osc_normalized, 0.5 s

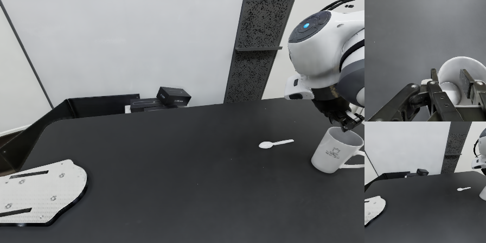R 550 -103 150, -6 -68 -73, -100 5 4, 35. Camera 271 448 463, 76 -21 -61, -25 -97 2

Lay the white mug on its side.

[0.000, -0.012, -0.076, 0.000, 0.000, 0.000, 0.23]
